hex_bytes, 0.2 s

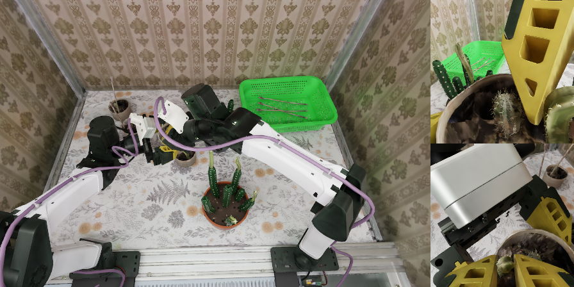R -121 547 369, -76 60 25, 30 -2 95, 12. L -115 585 396, 93 10 36, 36 0 -93, 82. Camera 840, 1 84 54, 100 -2 0

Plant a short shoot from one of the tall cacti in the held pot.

800800800800800800ED98008008008008008003C5
